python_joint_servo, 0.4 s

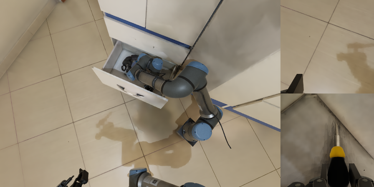R joints -87 -134 -82 -246 -113 20, 468 -311 89, -20 39 -90, 38 88 29, 29. L joints -46 -53 -109 -84 70 40, 374 357 502, 51 2 -86, -1 -100 -3, 88. Camera 293 -14 1269, 18 -19 -97, -71 -70 0
right.servo_j([-1.523, -2.335, -1.432, -4.293, -1.978, 0.352])
right.gripper.move(0.029)
left.servo_j([-0.799, -0.917, -1.911, -1.469, 1.218, 0.701])
left.gripper.move(0.088)

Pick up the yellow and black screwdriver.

right.servo_j([-1.536, -2.259, -1.499, -4.150, -1.973, 0.678])
right.gripper.move(0.000)
